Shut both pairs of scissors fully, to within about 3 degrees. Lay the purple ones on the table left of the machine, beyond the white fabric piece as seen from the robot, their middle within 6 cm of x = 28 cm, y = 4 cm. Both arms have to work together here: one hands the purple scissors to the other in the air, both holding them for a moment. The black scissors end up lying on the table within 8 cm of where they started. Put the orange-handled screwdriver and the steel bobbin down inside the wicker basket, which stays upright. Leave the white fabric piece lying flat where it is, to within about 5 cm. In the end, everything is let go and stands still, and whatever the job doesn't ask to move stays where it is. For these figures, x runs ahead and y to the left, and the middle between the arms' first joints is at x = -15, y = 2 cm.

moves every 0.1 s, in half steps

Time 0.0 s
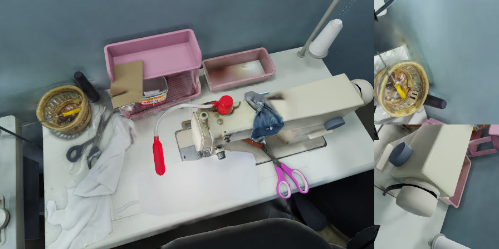C566 R621630313441558555569502572094e621630211 L374629301510558581599500488095e398631193

R481514488500502500500 L514516499498502500500
R460526474502504500500 L528532496496504502500
R433544458502506500490 L547554494494506501492
R420552449502508498490e434518408 L555564493492508501492
R406560446500510498485e423508399 L565576492492508501488
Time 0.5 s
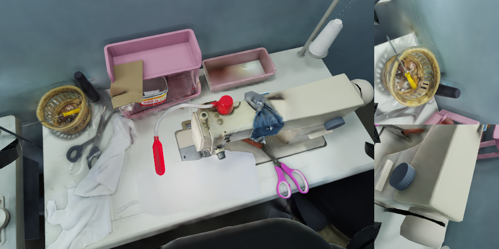C566 R608639305445557560574501567088e609635198 L383639300512562578599501484089e402635190

R405566443498510498488 L569582492492508501491
R400570455498508498488 L575586491490510501489
R399572463496510498492 L573582490490510501492
R396576471494510497492e456442412 L573580490490510501490
R394576477494510497494e497414417 L571582490490510501493
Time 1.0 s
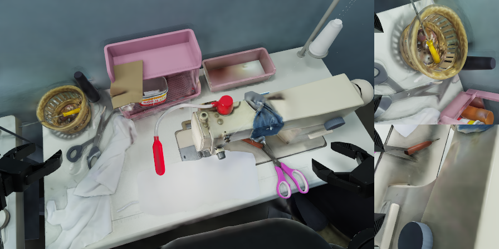C566 R585657297454560566581498558073e591632177 L400659298517568571597501476075e409641184

R404578471490508497493 L563570492492510501491
R408570478490506499495 L555562491492508499494
R429552486494506501500 L541546494494506501494
R445534489e525474492 L533536495e503500488
R472518494e528478496 L518518498
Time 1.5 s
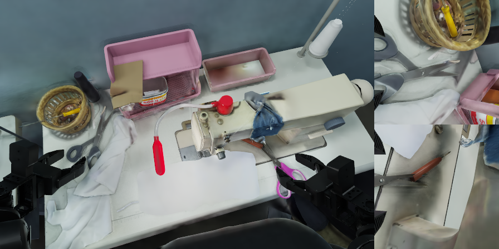C566 R568670294459563565585500553069e592622170 L411672297520572567596500471066e413643181

R491510493 L506506497
hold
hold
hold
R492514517498498498472 L507514509498496500500
R483528535498494498472 L513530517498494500500
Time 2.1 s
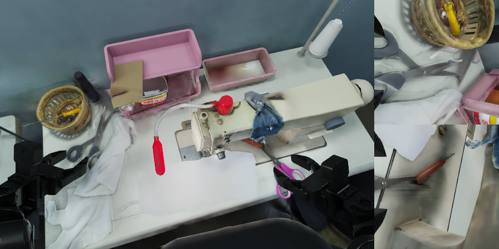C566 R567672294459565564584500554064e594622171 L411673297519572567596501472066e413643181

R479528534502494500475e552520545 L515532517
R486530521500498500489e548500530 L509526515
R496520504498498500495 L501514510
R498506502 L500504504
hold
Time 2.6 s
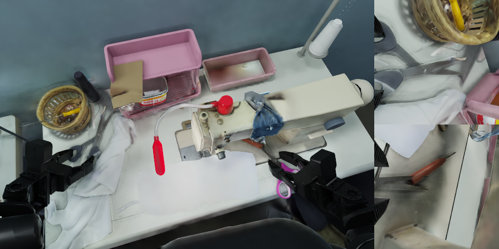C566 R564678299457565563583500556040e602625178 L413678300518572567596500473066e415645183

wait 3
R500502502 L500502502
R500504502 L500504504
R498506502e525488508 L500508502
R498508502e531484511 L500508502
R500510498 L502508500
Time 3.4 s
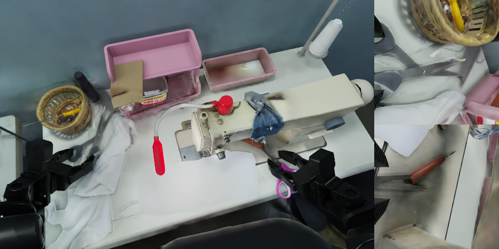C566 R564679300457564563583500556040e606623180 L413679301518572567596500474066e416645183

R498508498 L502508500
R498506500 L502508500
R498506502e523486510 L500508500
R498506502e529484513 L502510500
R500510498 L502510498
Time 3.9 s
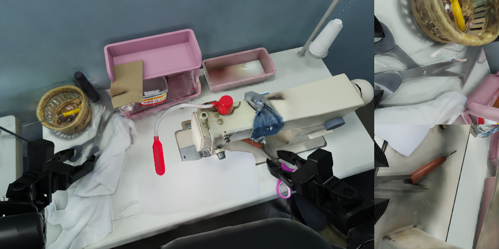C566 R564680300457564563583500556040e610622181 L413680301518572567596500474066e416646183

R500510498 L502510498
R500508500 L500508498
R500510498 L502510498
R500500500 L500500500
R500500500500500500500
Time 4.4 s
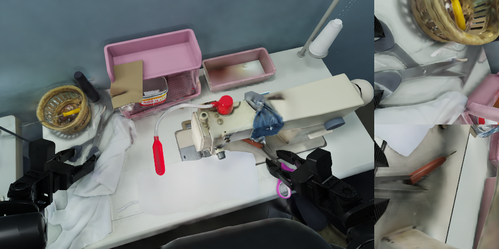C566 R563680301457564564583500556040e610622182 L413680301518572567597500474066e416646183

hold
hold
hold
hold
R501498492500500500486 L500496498502500500482
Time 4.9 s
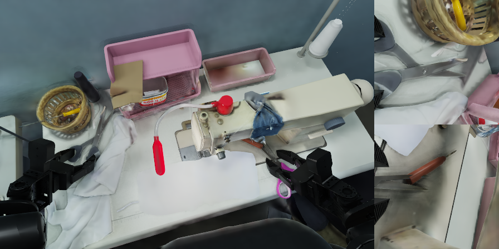C566 R563680300457564564582500557038e610621182 L413680301518572567597500474064e416646183

R503496486500500500486 L499490494502500500482
R505496490500500500483 L499490492500500500468
R504498498500500500490e514486501 L501492492500500500477
R502498500500500500490e518486506 L500498496500500500460
R502500500500500498493 L500502496500500500464
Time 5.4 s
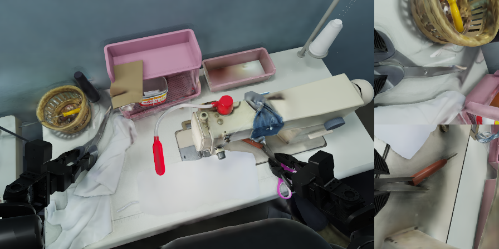C566 R564679299456564563582500557020e612619181 L413678300518572568597501474029e416645182

R502500500500500498490 L500502498500500500472
R502500500500500500492 L500502498500500500472
R500500500500500500482 L500502498500500500472
R502500500500502500483e514490505
R500500500500500500483e514490505
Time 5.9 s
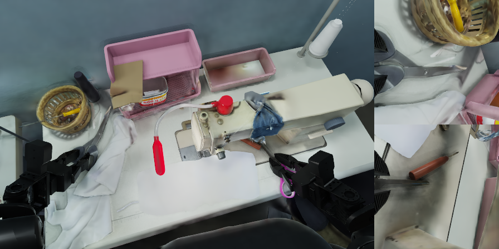C566 R564679299457564564583500556017e613618181 L413678300518571568597501474029e416645182

hold
hold
hold
hold
hold
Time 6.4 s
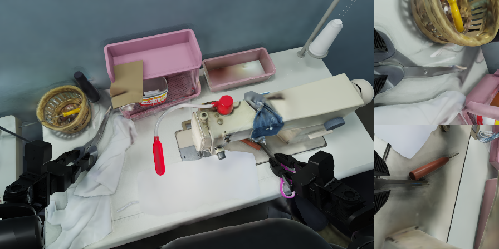C566 R564679299456564563582500557017e613617181 L413678300518571568597501474029e416645182

hold
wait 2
R510482483 L502500500498500500514
R519466466502496500490 L502500500498500500507
R500464460506478499490 L499470490500502500509
R477474460510460497490 L495436486
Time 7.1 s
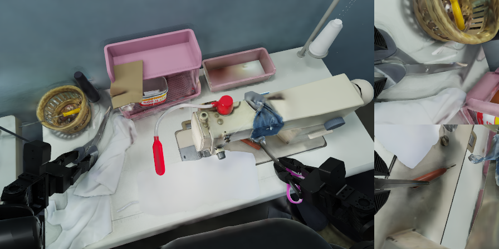C566 R564673293449561560575497566017e615609178 L413676298519572566596499473037e416644180

R461482464512450497490 L522432456510518497507
R459488464512448497490 L556440431517536489506
R453486468514448497490 L573468404517546487507
R451488468514448497490 L579480403519550488505
R441490469514446497490 L593492404519550488505
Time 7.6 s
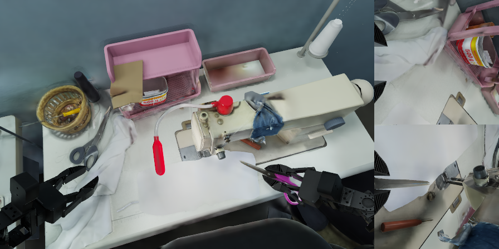C566 R553669285428557541541486590017e623602184 L429664282547559566582498443045e419637161

R434492470514446497490 L600492413521550490500
R422492471514446497490 L612496432521546494500
R416494470514446497490 L621498448520544496500
R416494472512450499490 L635498468520540498500
R422496475512454499490 L638502482520536500500
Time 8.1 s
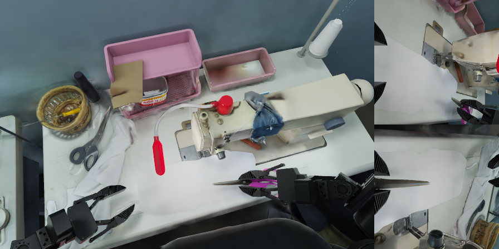C566 R534667277418556511495474596017e634606206 L458663266573545551553509416047e425632150

R441498481510466499490 L643498495522534502500
R457498484506476501490 L640496502522532504500
R479498492502488500490 L634494504522530504500
R492498499 L626494505520528502500
L594494504516520501500
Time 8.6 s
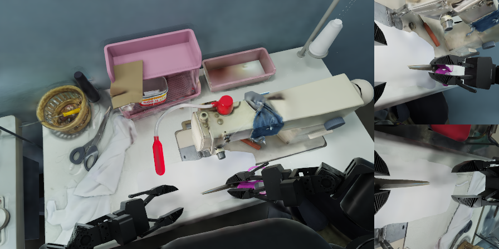C566 R525667275417556498477469592017e636608220 L493663266584540537527527408047e424639158

L566496504512514501500
L532498503506508501500
L512496505
L500498504
hold
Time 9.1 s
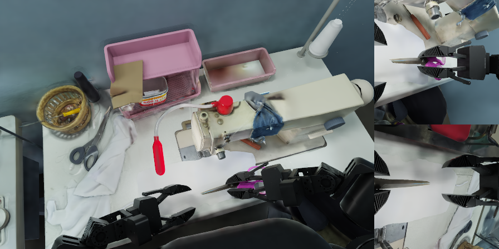C566 R524667274417556498477470592017e636608220 L500663266586539534523531408047e425642163

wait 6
L529504511
L556510521
L578506525
L582506527
L570502520500502498493
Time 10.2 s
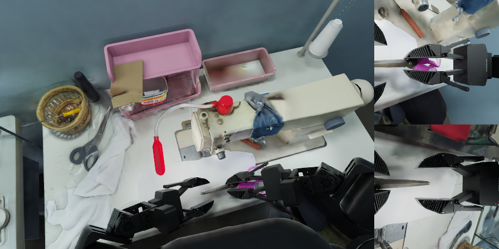C566 R524667274417556498477470592018e636608220 L514666272585540534522531408047e430648170

L555500513500502498493
L528500506500500498474
L510498503500500498477
L502498502500500500464
L502498500500500500474
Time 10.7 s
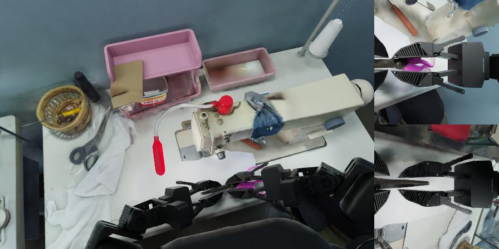C566 R524667274417556498477470592018e636608220 L519666273586539533522531407014e433651173

L502498500500500500485
L502496500500500500489
L502496500500500500489
L502498500500500498489
hold
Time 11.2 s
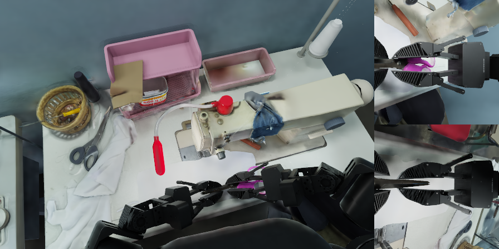C566 R524667274417556498477470593018e636608220 L519666273586539533522530407012e433651173

hold
hold
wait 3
R500500498500500500529
R500500498500500500529
R518478498500500500526
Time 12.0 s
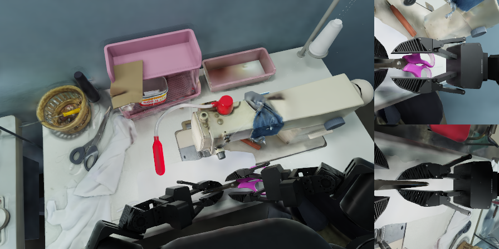C566 R524666274417556498477470592034e636608220 L519665273586538533522530407012e434651173

R537458495500502500512
R541460514492522503500 L471504491496496500490
R540472528479538508500 L443504487490494497490
R533488533475546510500 L407506480484492497490
R527498539475548508500 L388506476482490494490
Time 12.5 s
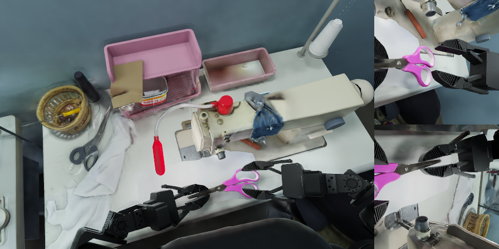C566 R533659279415551512504483598045e632607203 L507665270586538534527522406012e429646166

R514506541477548508496 L374508477480486494490
R508510549479550510500 L370510476478484494490
R493522558485552511494 L366512490480476494490
R480530568489552509500 L363514506482468494490
R464538571495548510495 L384514536487456493490
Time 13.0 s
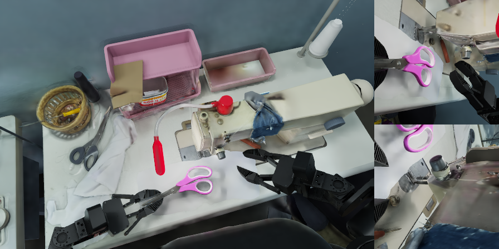C566 R533665295424549544549499587040e625617197 L475667269581537546548504412012e426637155

R455540574501544508500 L402514562490446495490
R461536555501534506500 L433510576496444496490
R468526539501522506500 L453504582502446496490
R484514519500512504500 L478508588504452496490
R495506506 L490514593502458496490
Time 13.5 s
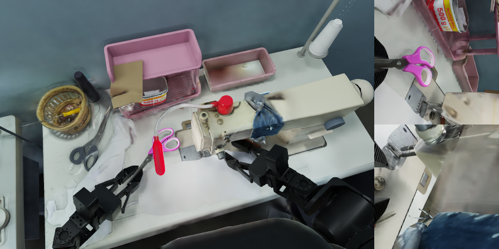C566 R526671305434545560567500574039e616631200 L460671289552536578583500445012e439643156

L512522585502472498490
L528530575502484498490
L526532550500492498490e488520539
L515532531e476508526
L505520512
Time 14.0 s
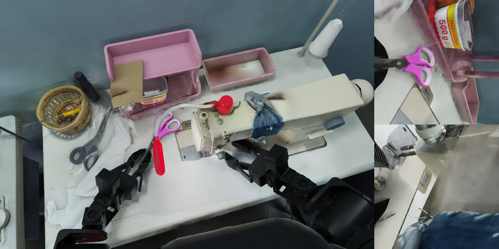C566 R526671305434545560568500574039e616631200 L464677302542535584589500455012e442650165

L502506504
hold
hold
R487510511 L500498502500500502521
R476518520 L500498502500500502521
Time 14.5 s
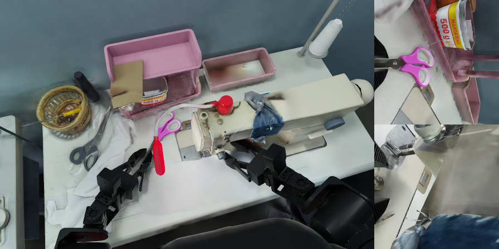C566 R525672306434545561568500573039e615632201 L464678303542535584589500455014e442650165

R476524522 L493476487500500500519
R480526518 L486456475500500500509e476480474
R489526511 L471452443496506504505e460462452
R493522505 L459460418489512507500
R498514502500498498488 L450474405487514509500
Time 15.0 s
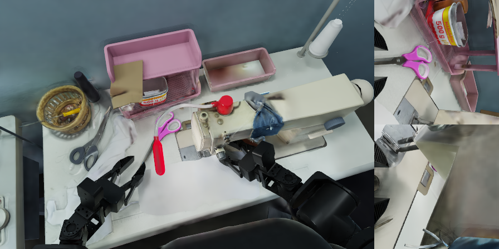C566 R521678310434545560568500574037e612637206 L459668290547539579586499449034e435642157

R500504500500498498488 L448482405487514511500
R502500498500500500464 L459492424489510509500
R502500498500500500470 L469494447491508507500
R502500498500500500480 L484500473494504503500
R502502498500500500481 L493500491
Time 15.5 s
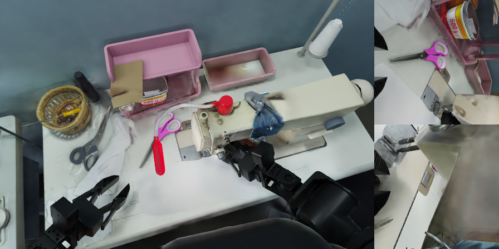C566 R521678310434545560568500574020e612637206 L451666277550547573582500443034e430632147

R502502498500500500481 L500502496
R502502500500500500481
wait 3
R509482485500498500490
R519462468
R481462438500484500490
